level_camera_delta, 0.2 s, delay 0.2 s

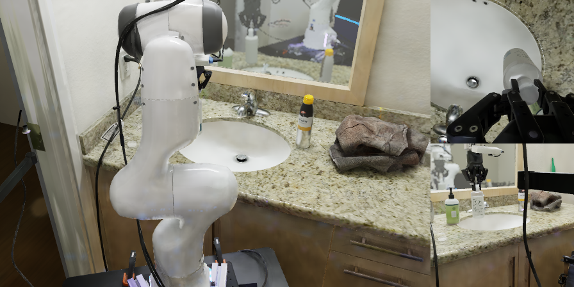R -77 662 1331, 2 100 -2, -99 2 16, 27. Camera 845, 0 54 84, 100 0 0

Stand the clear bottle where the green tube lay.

R558499443503505502473
